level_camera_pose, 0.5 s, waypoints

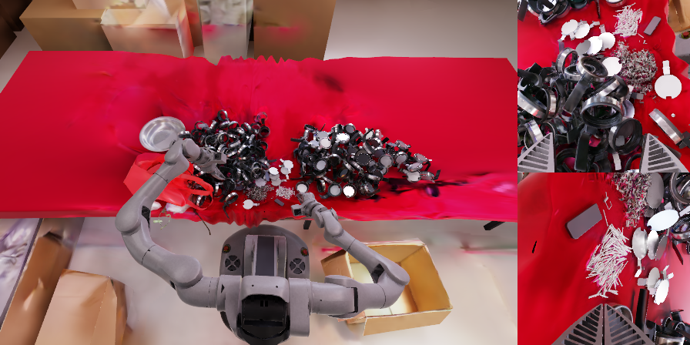R 206 1379 719, -21 69 69, -21 -72 66, 0. L -175 1210 780, 37 89 28, -5 32 -95, 92. Camera 1425, 0 85 53, 100 0 0
R551845430479569569479428566000 L456802445537589528495532405092

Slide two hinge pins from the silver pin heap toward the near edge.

R548852434479569569479428566000
